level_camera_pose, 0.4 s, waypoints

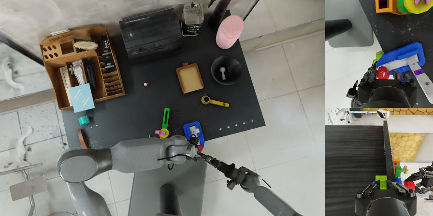R 189 1200 -88, -87 0 50, -2 -100 -3, 18. L 178 1121 -56, 37 93 -3, 15 -3 99, 47. Camera 1150, 1 99 12, 100 -1 0
R547800228413500550498400497018 L544780236537593497515497599047

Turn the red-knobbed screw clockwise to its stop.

R547800229414500551498400496004 L545780235536592515468497595021
